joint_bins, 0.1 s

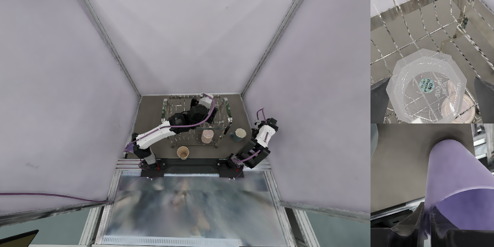R joints -46 75 58 -63 1 -27, 142 -473 115, 11 -13 -99, -33 -94 8, 6. L joints -71 96 116 -43 -39 -14, 241 -84 406, 82 -48 -31, -51 -86 -1, 92. Camera -165 14 960, 50 3 -87, 1 -100 -3

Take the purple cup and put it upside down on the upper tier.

128 126 144 114 124 131 0 122 126 133 118 123 125 254
